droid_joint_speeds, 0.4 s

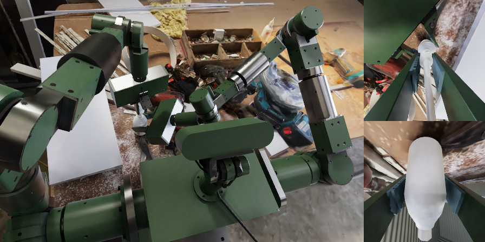R joints 24 95 -6 -117 55 56 -95, 383 105 52, 41 65 -64, -85 53 0, 49. L joints -92 106 66 -109 -17 -67 -33, 384 100 143, 0 -1 -100, -26 96 -1, 18. Torso joints 474. Base. Head 0 48. Camera -1 148 735, 46 -24 -85, -24 -96 14

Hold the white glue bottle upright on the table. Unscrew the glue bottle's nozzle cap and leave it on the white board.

[0.00, 0.00, 0.00, 0.00, 0.00, 0.00, 0.00, 0.95, 0.02, -0.24, 0.33, -0.30, 0.25, 0.22, 0.26, 1.00, 0.000, 0.000, 0.000, -0.002, 0.00, 0.00]
